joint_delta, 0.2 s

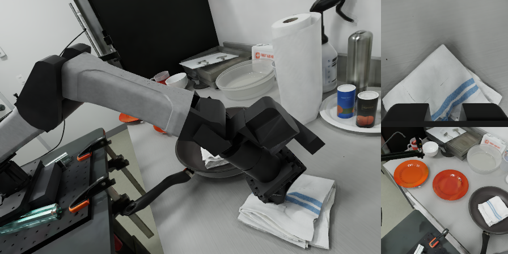R joints -31 166 127 -23 -10 -15, 511 -286 36, 49 -10 -86, -23 -97 -1, 8. Camera 353 -538 445, 16 85 -51, 87 -36 -33

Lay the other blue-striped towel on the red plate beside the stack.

R491456519428497488492
